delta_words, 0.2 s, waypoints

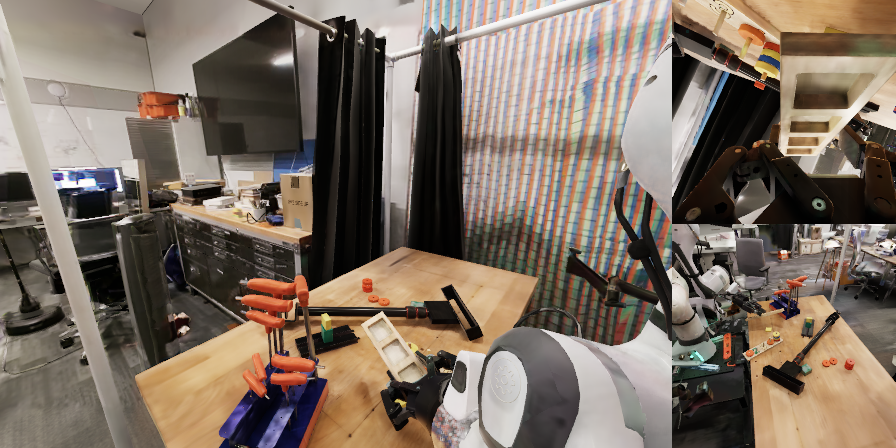R 116 364 404, -15 34 93, -87 39 -29, 53. Camera 474, -1 24 97, 100 2 0

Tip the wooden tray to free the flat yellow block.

R left 62 down 43 near 21 tipnear 18 cw 8 tipleft 13 close 40
